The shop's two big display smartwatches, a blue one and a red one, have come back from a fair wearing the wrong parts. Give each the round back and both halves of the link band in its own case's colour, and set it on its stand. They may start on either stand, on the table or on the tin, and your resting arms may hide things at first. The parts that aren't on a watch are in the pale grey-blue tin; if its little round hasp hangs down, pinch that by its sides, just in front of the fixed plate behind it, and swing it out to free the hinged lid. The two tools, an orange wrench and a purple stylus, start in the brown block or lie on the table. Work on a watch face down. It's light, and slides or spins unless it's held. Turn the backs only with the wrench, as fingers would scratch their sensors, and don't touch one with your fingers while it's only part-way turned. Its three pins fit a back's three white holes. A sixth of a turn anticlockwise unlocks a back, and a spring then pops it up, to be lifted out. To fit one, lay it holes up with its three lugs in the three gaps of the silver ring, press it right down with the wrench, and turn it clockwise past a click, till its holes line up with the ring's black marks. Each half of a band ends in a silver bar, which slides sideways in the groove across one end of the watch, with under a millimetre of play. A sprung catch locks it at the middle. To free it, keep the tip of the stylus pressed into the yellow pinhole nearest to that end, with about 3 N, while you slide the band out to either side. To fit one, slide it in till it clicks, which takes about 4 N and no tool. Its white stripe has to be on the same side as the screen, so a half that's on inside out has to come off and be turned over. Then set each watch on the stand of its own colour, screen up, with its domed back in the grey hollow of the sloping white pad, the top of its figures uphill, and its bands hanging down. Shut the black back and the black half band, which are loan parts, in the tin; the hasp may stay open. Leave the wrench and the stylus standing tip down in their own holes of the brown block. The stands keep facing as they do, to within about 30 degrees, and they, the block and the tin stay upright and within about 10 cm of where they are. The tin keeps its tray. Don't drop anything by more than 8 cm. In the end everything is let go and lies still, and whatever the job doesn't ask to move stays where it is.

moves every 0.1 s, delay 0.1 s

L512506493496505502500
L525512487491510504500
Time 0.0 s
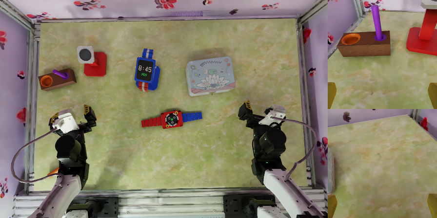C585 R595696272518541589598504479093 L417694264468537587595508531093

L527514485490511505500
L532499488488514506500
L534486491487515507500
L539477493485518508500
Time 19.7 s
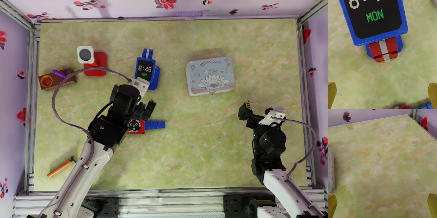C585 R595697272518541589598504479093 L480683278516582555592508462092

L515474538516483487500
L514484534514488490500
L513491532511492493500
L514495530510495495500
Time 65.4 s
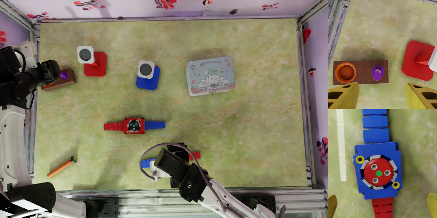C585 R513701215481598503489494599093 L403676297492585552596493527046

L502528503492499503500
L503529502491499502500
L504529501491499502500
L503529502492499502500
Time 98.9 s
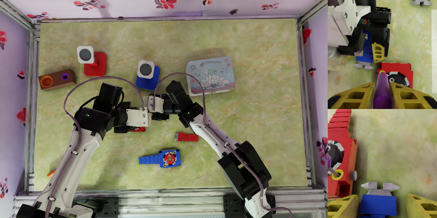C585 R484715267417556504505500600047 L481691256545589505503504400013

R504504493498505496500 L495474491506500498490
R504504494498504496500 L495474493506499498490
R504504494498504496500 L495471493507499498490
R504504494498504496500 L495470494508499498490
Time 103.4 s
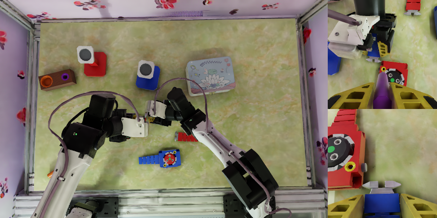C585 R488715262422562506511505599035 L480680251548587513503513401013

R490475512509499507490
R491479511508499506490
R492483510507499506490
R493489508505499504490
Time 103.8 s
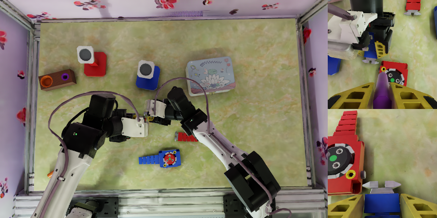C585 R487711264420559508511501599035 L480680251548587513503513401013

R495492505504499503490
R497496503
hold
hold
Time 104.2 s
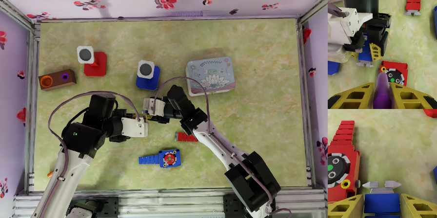C585 R485708266418556511511497599035 L480680251548587513503513401013

R500502498
R500502498
R500502498
R501502499
R501502499
R501502499
R501502499
R501502499
R501502499 L487500509500494499490
R501502499 L474499517499487499490
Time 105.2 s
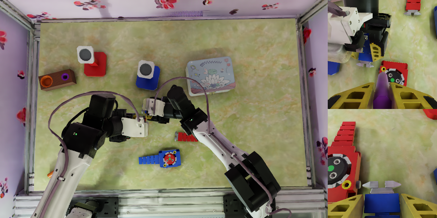C585 R485708265418556510510497599035 L480680252548587513503513401013

R501502499 L467499522499484499490
R501502499 L466498523499482499490
R501502499 L467498523499482498490
R501502499 L470498522499483498490
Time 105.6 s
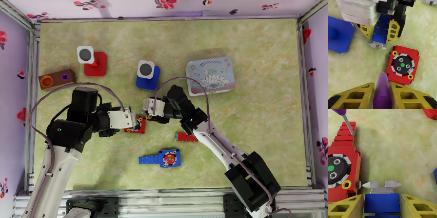C585 R485708265418556510510497599035 L469680257545587520519512403013

R501502499 L468497525499482498490
R501502499 L468497526500481498490
R501502499 L470497524500482498490
R501502499 L469497525500482499490
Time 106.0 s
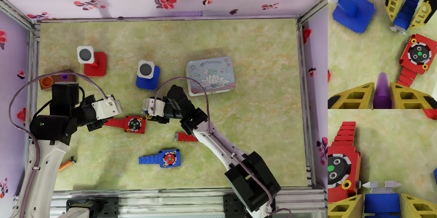C585 R485708265418556510510497599035 L457680264542587526538510408013

R501502499 L467497528501481499490
R501502499 L469497526501482499490
R501502499 L467497526501481499490
R501502499 L466497528501481499490
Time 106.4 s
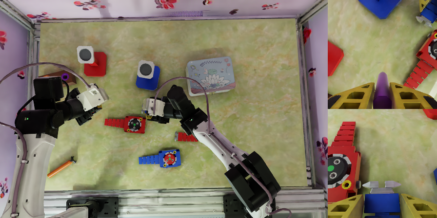C585 R485708265418556510510497599035 L446679270537587532554508416013

R500502499 L469496527502482499490
R500502499 L466497527501481499490
R501502499 L465497528501480499490
L467497527501481499490
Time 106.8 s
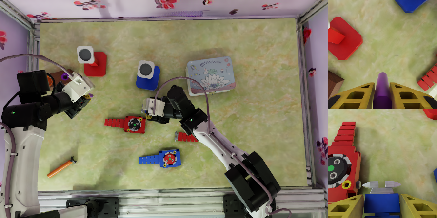C585 R485708265418556510510497599035 L435679277531588537569506428013

R500502499 L465498526501481499490
R501502499 L464498526501480499490
R501502499 L467498524501481499490
R501502499 L465498524500480499490
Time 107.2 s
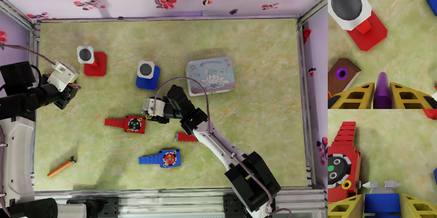C585 R485708265418556510510497599035 L424678284524587542581506442013

L463499525500479499490
L467499522500481499490
L469502518499482499490
L474503515498484498490
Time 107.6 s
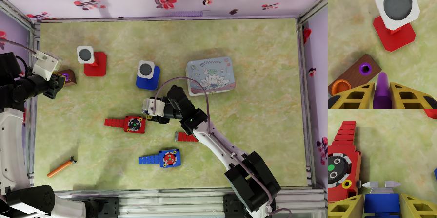C585 R485708265418556510510497599035 L413678291516587547591506458013

L477502514498486498490
L480503511498487499490
L485504506497490499490
L491507504498492499490
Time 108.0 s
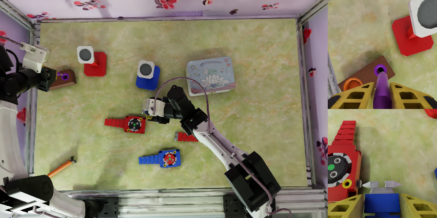C585 R485708265418556510510497599035 L406677296511587548595505470013

L494510503498494499490
L496513502498496500490
L496515503499496500490
L495516504499497500490
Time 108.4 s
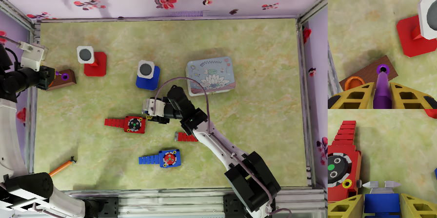C585 R485708265418556510510497599035 L404678297509587548596504474013

L495517505499497500490
L496516505
L496514505
L496510505
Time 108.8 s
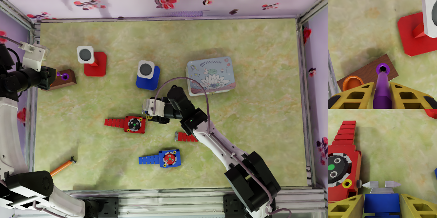C585 R485708265418556510510497599035 L404680297509588546597503475013

L496509505
L496509505
L497509504
L498507503
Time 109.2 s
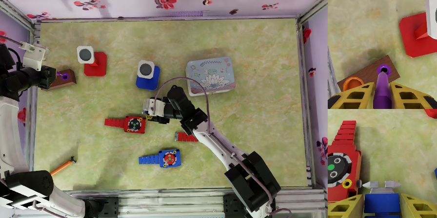C585 R485708265418556510510497599035 L404682297509588547597503476013

L499503502
hold
hold
hold
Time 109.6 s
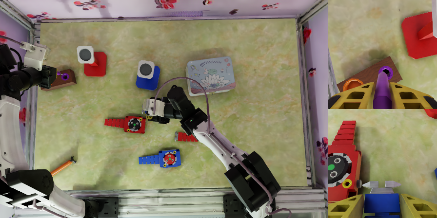C585 R485708265418556510510497599035 L403683298508588547597504477013

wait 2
L504503499
L507506499499501499490
L507509499
L506507501499501500490
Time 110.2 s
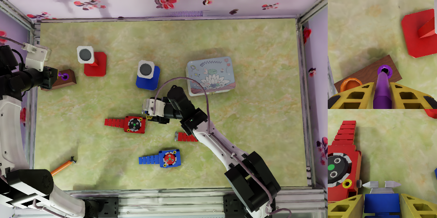C585 R485708265418556510510497599035 L403685297508589546597503477013

L505507502
L504507503499501500490
L504510504498501499490
L504512504
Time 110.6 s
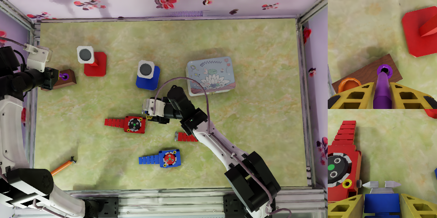C585 R485708265418556510510497599035 L403687297508589545597502477013

L504511504498501499490
L504507504
L504502505
L504502505500501500490
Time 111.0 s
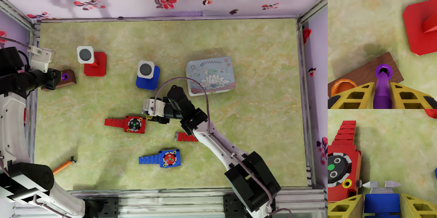C585 R485708265418556510510497599035 L403692297509590542597501477013

L504505504
L504505504499501499490
L504504505
L504505505499501499490
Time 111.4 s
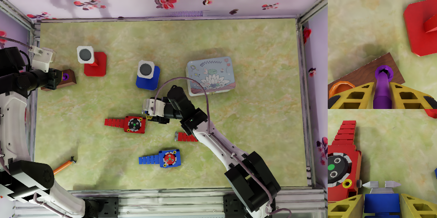C585 R485708265418556510510498599035 L403693298510590542597500477013

L503505504
L503503504
L503500503
L504499503
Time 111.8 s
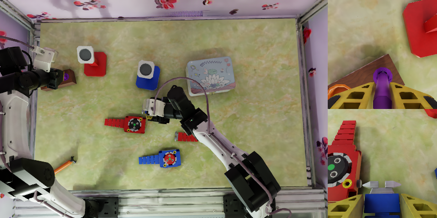C585 R485708265418556510510498599035 L404695298510591541597499477013

L503499503
L503499503
L502499502
L501499501
L502499501
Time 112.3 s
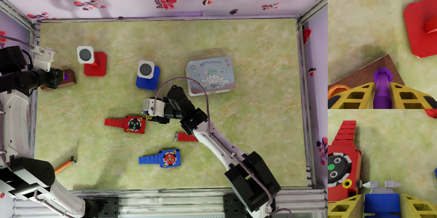C585 R485708265418556510510498599035 L403695298510591541597499477013

hold
L501499501
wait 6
L501499501500500500533
L501499501500500500533
L501499500500500500524
hold
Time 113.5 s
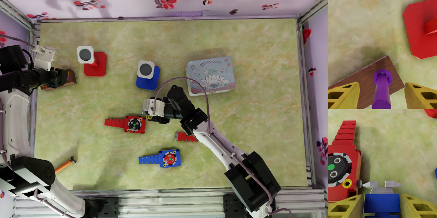C585 R485708265418556510510498599035 L404695299511591540597499477045

L499498499
L499498499
R506496488501498501490 L499498499
R513492475502497501490 L499498499
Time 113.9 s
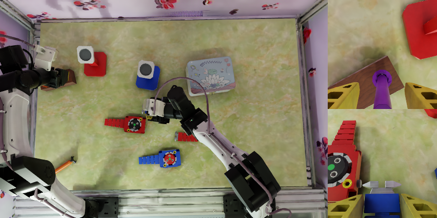C585 R486709265418556510510498599035 L404695299511591540597499477045

R515486471503496502490 L499499499
R513474473508495505490 L497492497501500501500
R510469475511494508490 L495485495502499501500
R512473471511493508490 L494480493503499501500
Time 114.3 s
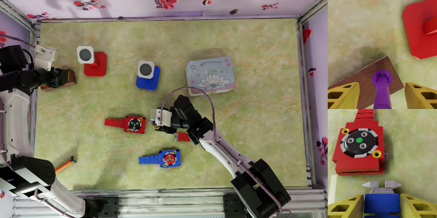C585 R494711254420560506509502600035 L404695299511591540597499477045

R512478469510492508490 L496474492504499502500
R513479469510492508490 L496467491505499502500
R512478470511492508490 L496463490506498502500
R512477470511492508490 L496461489506499502500
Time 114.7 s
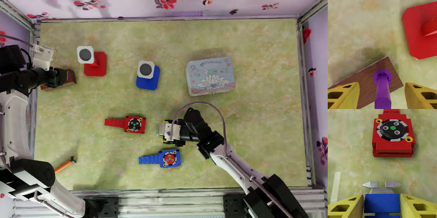C585 R501709242419559504504500600035 L404692299510590543597501477045

R513478470511492508490 L497462489506499502500
R513479470510492508490 L497465489506499502500
R513481469510492508490 L507469486506502501540
R514482468510492507490 L516473484506505500540
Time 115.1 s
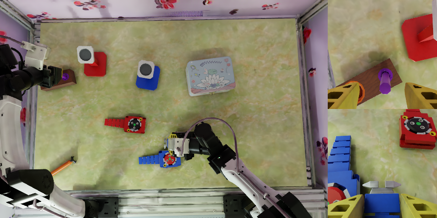C585 R509707230417556502499496600035 L403683298508587548597504477054

R514483468510492507490 L523475485507507499529
R515484468509492507490 L531479483509510498509
R515486467509492507490 L539484480510513496505
R516487466508492507490 L544487477510515495500
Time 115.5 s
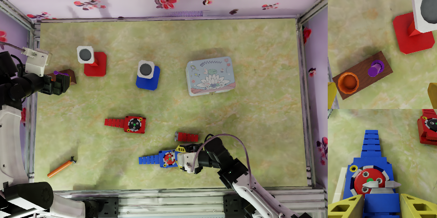C585 R516706218416554500495491599035 L408680292510587549596504474092

R516489466508493506490 L543487477512516495500
R515490467507493506490 L541488477513516495500
R516492466506493505490 L541490476513516495500
R511495474504493504490 L532488485512512496500
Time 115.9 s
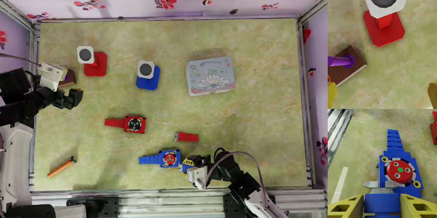C585 R523704208414551500491485598035 L420681282520584550593500462092

R504501484499494500490 L532488485511513496500
R498507493495495497490 L534490482511513496500
R496510496492495495490 L539493474511515495500
R495505499494495497490 L532491480510512495500
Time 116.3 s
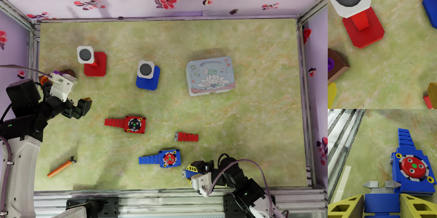C585 R526705203415552497488486598035 L429682276528581552588499453092

R493497502498496500490 L532490481511513495500
R494493503500497502490 L533491481511513495500
R495493504 L539496473510515494500
R495493504 L532493480509512495500
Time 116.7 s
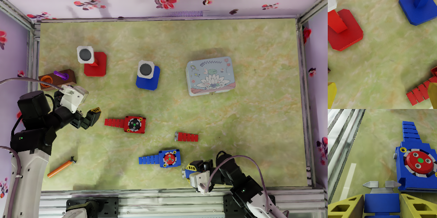C585 R526707203416554494486490599035 L438683269536578552583499445092

R494493504500498502490 L532492480510512494500
R494493503 L533493479511513494500
R495494503 L539496471510515494500
R495494503 L542496469510516493500
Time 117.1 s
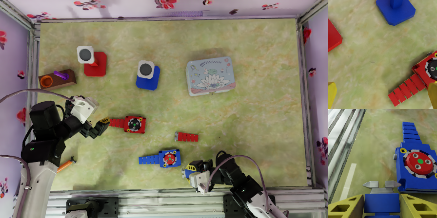C585 R526707203416554493486490599035 L447684262544574551577498436092

R495494503 L542495470511516493500
R495494502 L541496471511516493500
R497497501 L541496471511516493500
L541496471511516492500
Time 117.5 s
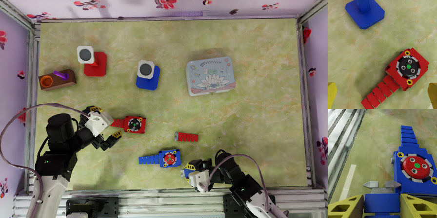C585 R524705204415553493485490598035 L459686253553570548568499426092

L540496471510515492500
L540495471510515492500
L540495471510515491500
L539495471509514491500
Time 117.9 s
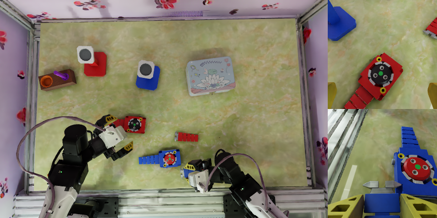C585 R524705204415553492485491598035 L471688244563565543555501417092

L539495471508513491500
L539495471508513491500
L538495472508513490500
L537495472508512490500
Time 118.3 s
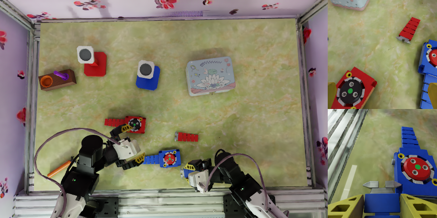C585 R524705204415553492485490598035 L483689234571560536543503410092

L537494473508512490500
L538493473509512490500
L537494474509511491500
L535497474508510492500
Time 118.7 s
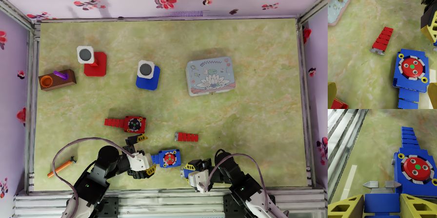C585 R524705204415553492485490598035 L496691225580554527528505404092

L531500477507508493500
L520513484503504497500
L509522490500500499500
L502525494498498501500
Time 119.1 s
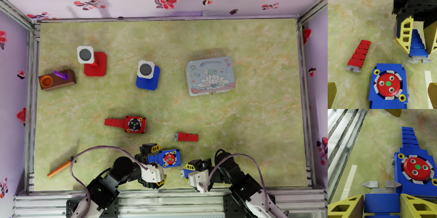C585 R524705204415553492485490598035 L505693216584551519517507402092

L500522495498498501500
L501513497
L503510499
L504509499
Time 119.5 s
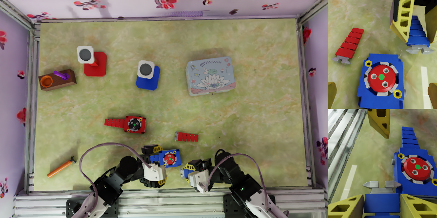C585 R524705204415553492485490598035 L506700215582554517518504402092

L505509499
L504507500
L504505500502499498500
L503505500
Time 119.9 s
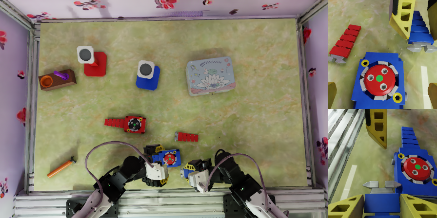C585 R524705204415553492485490598035 L508704215582555517518503402092

L504505499
L503504500
L501501500502499498500
L500498500502499497500
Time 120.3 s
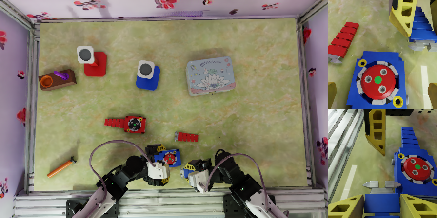C585 R524705204415553492485490598035 L509706215582555516517503402092

L500497500502499498500
L499498499
L499499499
L499499499
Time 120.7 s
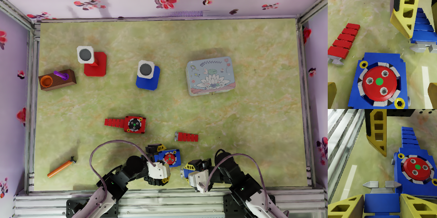C585 R524705204415553492485490598035 L509706215582555517518504402092

hold
hold
hold
hold
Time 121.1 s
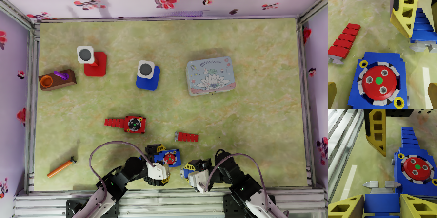C585 R524705204415553492485490598035 L509706215582554518518505402092

hold
R499501500 L502502499499501500500
R498501501499501499490 L505505499498503501500
R497503501498502499490 L506507502498504502500
R497503503498503499490 L508509505497504502500
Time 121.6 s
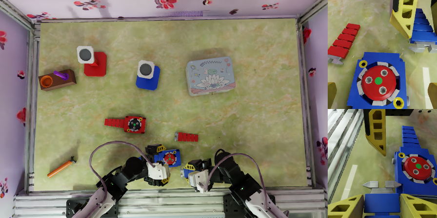C585 R524706204416553492485491598035 L509707215582555517518504402092

R497504502498503499490 L511506507498505501500
R497502504499504500490 L512504506498506501500
R497501504499504500490 L510502503498507501500
R498500502500503500490 L508502502498506501500
